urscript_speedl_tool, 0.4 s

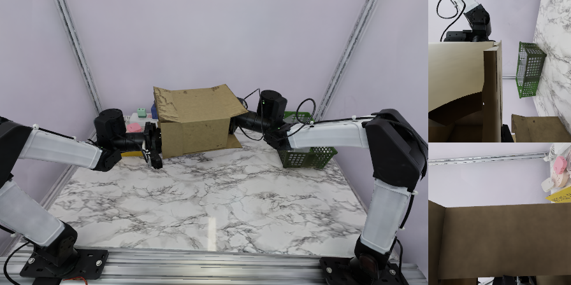R 10 345 574, -92 -1 39, -3 100 -5, 0. L -94 405 489, 99 2 16, -1 100 -3, 2. Camera 640, 3 64 77, 100 -5 0

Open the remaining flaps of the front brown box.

speedl(in_tool([0.053, 0.000, -0.024, 0.00, -0.02, 0.00]), a=5) # right
rq_move(255) # right
speedl(in_tool([-0.002, 0.002, -0.001, 0.00, 0.00, 0.00]), a=5) # left
rq_move(255) # left
